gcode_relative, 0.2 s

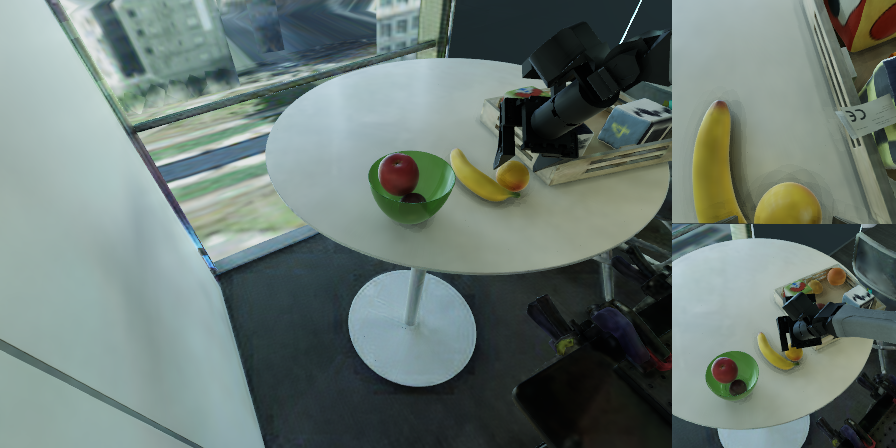R 476 44 55, 57 -15 -81, -45 -88 -15, 74. Camera 146 542 457, 66 -24 -72, -43 -90 -9

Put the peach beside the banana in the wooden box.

G91 G1 X-0.2 Y0.4 Z0.9
